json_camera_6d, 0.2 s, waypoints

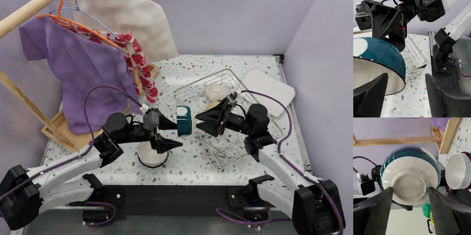R 77 8 804, -91 -32 26, 6 53 85, 58. L 6 57 764, 100 -9 3, 9 84 -54, 60. Camera 952, 0 -48 -87
{"right": {"position": [0.077, 0.008, 0.804], "rotation": [0.404, -0.790, 0.462, 0.057, 0.525, 0.849], "gripper": 0.058}, "left": {"position": [0.006, 0.057, 0.764], "rotation": [-0.025, -0.537, -0.843, 0.093, 0.838, -0.537], "gripper": 0.060}}

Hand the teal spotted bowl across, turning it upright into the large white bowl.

{"right": {"position": [0.076, 0.005, 0.801], "rotation": [0.404, -0.800, 0.444, 0.043, 0.501, 0.864], "gripper": 0.018}, "left": {"position": [0.006, 0.057, 0.764], "rotation": [-0.025, -0.537, -0.843, 0.093, 0.838, -0.537], "gripper": 0.061}}
